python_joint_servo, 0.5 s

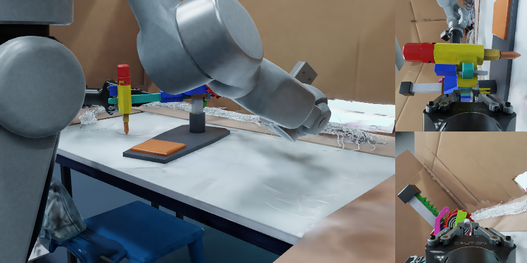R joints -45 67 10 63 51 -16 -58, 534 -48 136, 45 89 0, 65 -33 -69, 12. L joints 40 -35 43 -75 57 -16 -56, 417 138 102, 55 -84 1, 4 1 -100, 20. Camera -270 -672 272, 71 66 -24, 68 -73 1
right.servo_j([-0.792, 1.167, 0.171, 1.103, 0.897, -0.284, -1.019])
right.gripper.move(0.012)
left.servo_j([0.693, -0.605, 0.747, -1.313, 0.992, -0.277, -0.971])
left.gripper.move(0.020)

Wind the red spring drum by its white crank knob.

right.servo_j([-0.863, 1.139, 0.190, 1.258, 0.915, -0.318, -0.969])
right.gripper.move(0.000)
left.servo_j([0.693, -0.605, 0.748, -1.311, 0.991, -0.277, -0.968])
left.gripper.move(0.000)
